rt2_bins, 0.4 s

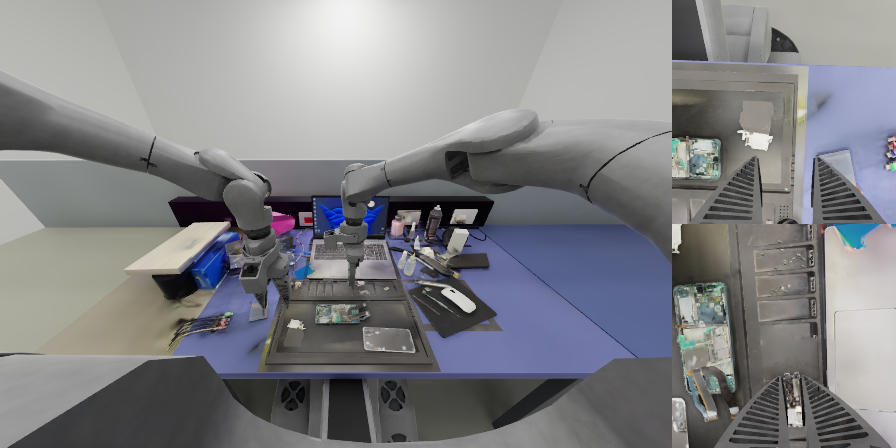R 257 -29 42, -7 0 -100, 100 -1 -7, 17. L 117 201 101, -1 0 -100, -4 100 0, 56. Base. Camera -237 26 573, 86 0 -51, 0 -100 0

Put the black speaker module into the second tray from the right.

0 134 110 125 129 128 137 225 128 128 128 128 128 128 133 128 128 128
